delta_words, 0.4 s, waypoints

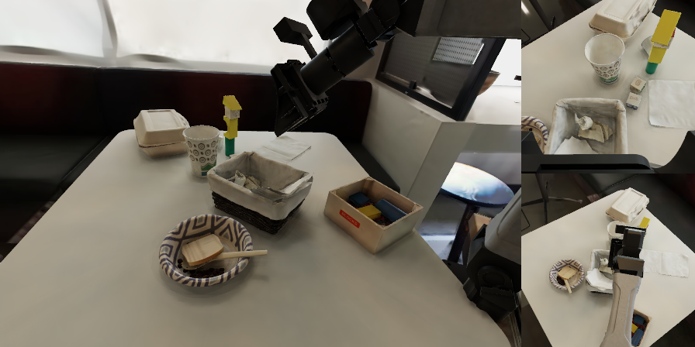R 63 190 476, -64 71 31, 53 11 84, 48. Camera 367, 3 53 85, 100 -6 0

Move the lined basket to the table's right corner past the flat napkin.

R right 4 down 43 away 11 tipnear 5 cw 2 tipright 3 open 1
